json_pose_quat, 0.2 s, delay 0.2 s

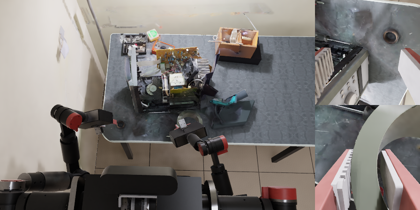R 387 -126 105, 56 24 -79, 39 -92 -1, 20. L 358 184 216, 18 -42 -89, -6 90 -43, 52. Camera -39 -47 1383, 38 2 -92, 2 -100 -1
{"right": {"position": [0.387, -0.126, 0.105], "rotation": [0.067, -0.928, -0.186, -0.315], "gripper": 0.020}, "left": {"position": [0.358, 0.184, 0.216], "rotation": [0.081, -0.049, 0.971, -0.218], "gripper": 0.052}}

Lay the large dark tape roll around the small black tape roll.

{"right": {"position": [0.364, -0.048, 0.156], "rotation": [0.066, -0.926, -0.188, -0.319], "gripper": 0.007}}
